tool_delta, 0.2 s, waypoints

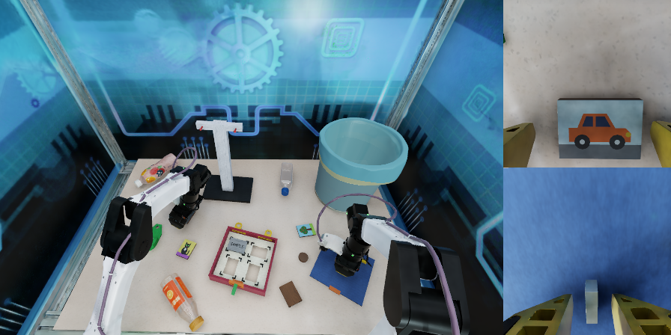R 290 787 312, -1 100 -1, 54 2 84, 26. L -265 787 511, -32 94 9, 36 3 93, 84. Camera 807, -1 72 69, 100 1 0

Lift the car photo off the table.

R500500500500500500501 L497504504497500500501
